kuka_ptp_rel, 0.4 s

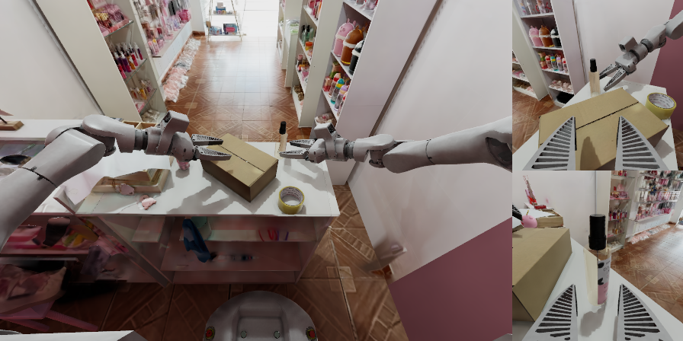R joints 31 -42 -137 -65 92 27 25, 696 -102 62, 53 72 -46, 81 -59 1, 74. L joints 37 57 17 -98 -34 21 -52, 591 141 150, 40 -77 -49, -90 -44 -4, 71. Base. Head 0 48. Camera 61 27 624, 67 0 -74, 1 -100 0

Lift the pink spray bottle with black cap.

R: PTP_REL {A1 -3.70, A2 4.31, A3 1.90, A4 6.21, A5 1.80, A6 0.07, A7 1.30}
R: GRIP(75.2)
L: GRIP(72.0)
